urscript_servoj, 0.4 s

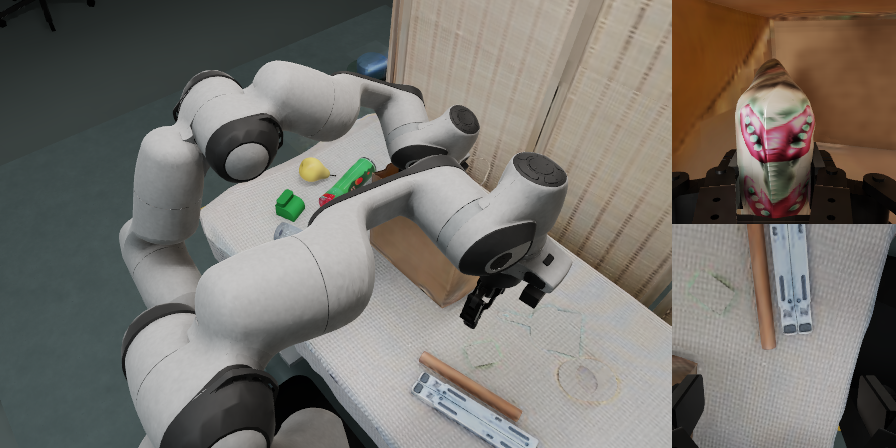R joints -32 -32 35 -133 18 105 27, 408 -180 376, 0 0 -100, -98 -20 0, 85. L joints -4 18 -8 -109 23 120 -72, 594 192 200, -3 31 -95, 4 -95 -31, 30. Camera -82 -411 1170, 38 51 -77, 80 -60 0
servoj([-0.5581, -0.5663, 0.6029, -2.3220, 0.3215, 1.8262, 0.4681]) # right
rq_move(0) # right
servoj([-0.0625, 0.3202, -0.1371, -1.9107, 0.3997, 2.0956, -1.2570]) # left
rq_move(165) # left

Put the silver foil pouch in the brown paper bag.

servoj([-0.0703, 0.4215, -0.1017, -1.9302, 0.4535, 2.2114, -1.3110]) # left
rq_move(166) # left
